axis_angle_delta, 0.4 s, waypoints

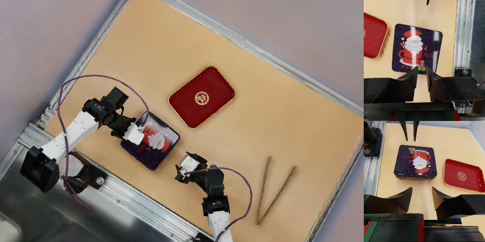R 229 -14 112, 17 92 -36, 98 -14 12, 59. L 214 184 122, -2 -72 -69, -100 -5 8, 26. Camera 183 -42 1485, 12 8 -99, 52 -85 0

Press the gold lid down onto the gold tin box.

right position: -2.1 -3.1 -2.4; rotation: -0.66 0.74 0.12 7.0; gripper: 6.0
left position: 1.3 -2.1 -1.0; rotation: 0.61 0.21 0.77 26.5
